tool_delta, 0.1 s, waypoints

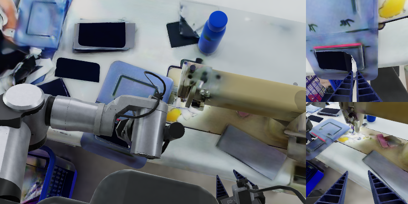R 195 1023 28, -25 56 79, 95 0 30, 45. L -54 1083 130, -15 99 7, 88 16 -44, 9. Camera 1134, 0 98 22, 100 0 0

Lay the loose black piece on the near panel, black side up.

R500500500500500500499 L501508509506500500491
